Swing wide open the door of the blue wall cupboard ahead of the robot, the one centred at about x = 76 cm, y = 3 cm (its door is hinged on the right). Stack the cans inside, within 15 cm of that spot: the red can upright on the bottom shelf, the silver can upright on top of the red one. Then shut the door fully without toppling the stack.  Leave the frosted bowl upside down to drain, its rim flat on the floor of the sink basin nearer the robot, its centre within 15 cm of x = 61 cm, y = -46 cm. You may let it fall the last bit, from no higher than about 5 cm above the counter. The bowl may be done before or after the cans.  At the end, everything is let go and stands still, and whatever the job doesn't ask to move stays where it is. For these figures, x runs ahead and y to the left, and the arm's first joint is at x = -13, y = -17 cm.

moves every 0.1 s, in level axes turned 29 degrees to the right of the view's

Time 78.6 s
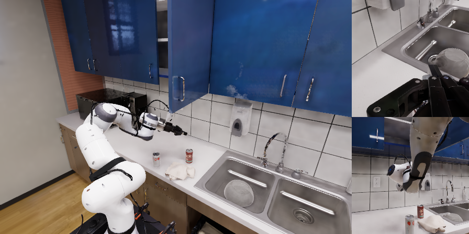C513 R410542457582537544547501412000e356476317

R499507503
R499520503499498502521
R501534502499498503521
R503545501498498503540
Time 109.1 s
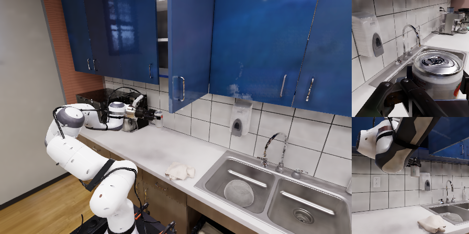C513 R382497420592512537537502407058e348472280

R515431512495489502490
R513430515496490502490e525471492
R512430517496490502490
R510428519496490502490
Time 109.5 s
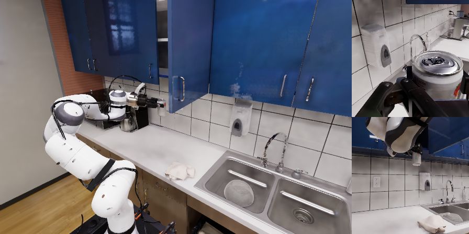C513 R387476422589513543543501410058e355464277

R508424521497490501490
R507422522497490501490
R506421523497491501490
R506421524498491501490
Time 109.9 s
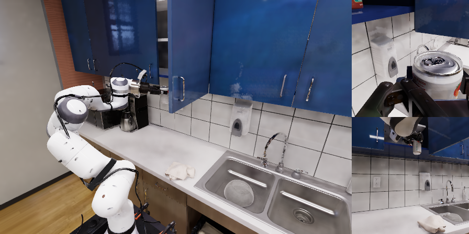C513 R390455427586514548549500413058e360459279

R506419525498490500490
R508418526498490500490
R508416526498490500490
R508415526499490500490
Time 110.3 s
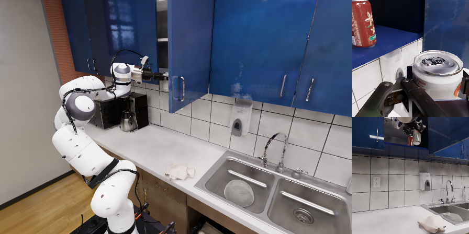C513 R393437431584515553553500415058e366454283

R508413526499490500490
R507413526499490499490
R506413526499490499490
R506414524499490500490
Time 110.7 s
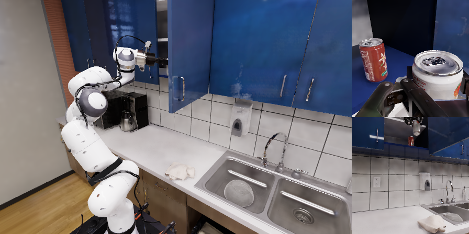C513 R396412438580514559560499420058e373451293

R506413521499490500490
R503436513499493501490
R499458506499495501490
R494478501498497500490
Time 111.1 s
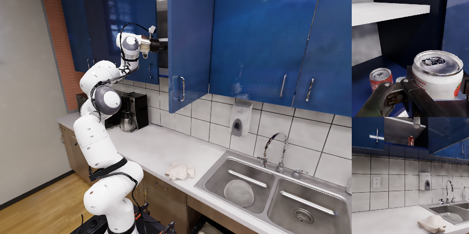C513 R400396443576514563563501423058e379450304

R490490499498497500490
R490494499498497499490
R493494500498498499490
R496495500
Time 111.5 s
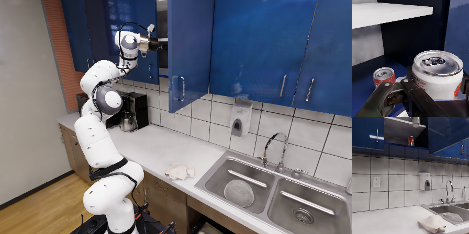C513 R398394443575515564565500424058e379450305

R498496500
R500497500
hold
hold
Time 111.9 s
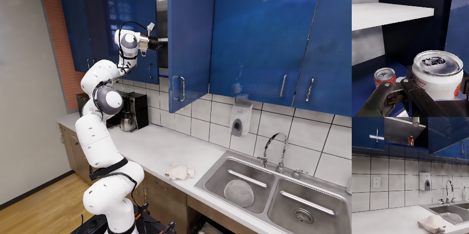C513 R398393442575515565566499424058e379450306

hold
hold
hold
hold
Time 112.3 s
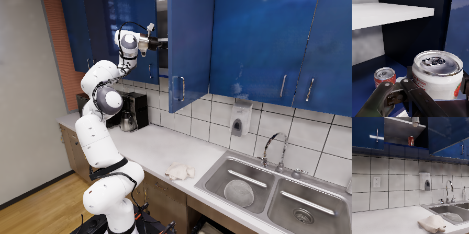C513 R397393443575515564565498424058e379451306

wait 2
R503500515501494501490
R506500530501489501490
R506500537501486500490
R508501545500483500490
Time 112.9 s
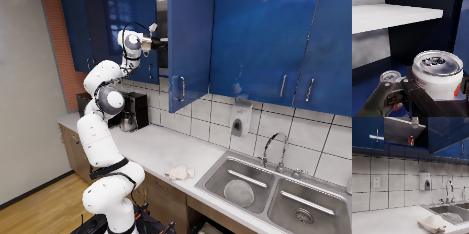C513 R399393449571514569570499428058e381451308

R508502549499480500490
R505502545499481501490
R504500545500480501490
R502497546500479501490
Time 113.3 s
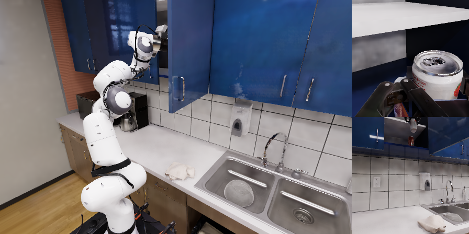C513 R402395462559515579580498440058e386451314

R499496541500481501490
R500494540501482500490
R499493537502483500490
R497492535502484499490
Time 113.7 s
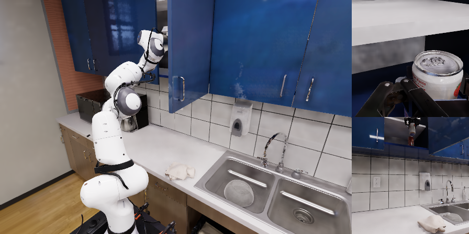C513 R405395474545518587589499454058e392453322

R496493526502489499490
R496493522503493498490
R494493519503495498490
R492493518503496498490
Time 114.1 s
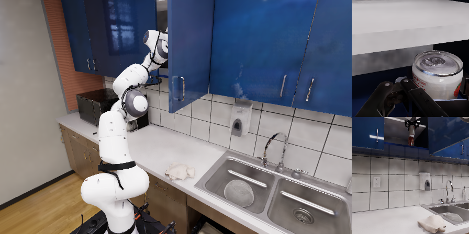C513 R407395481539518590592499460058e396457329

R493494515503497499490
R495496512502498499490
R495498508
R493498505e505507508
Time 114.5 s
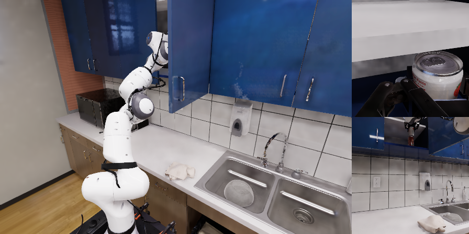C513 R407396485538516591592499461058e399461336

R492498501
R492500499
R493502498
R493504498
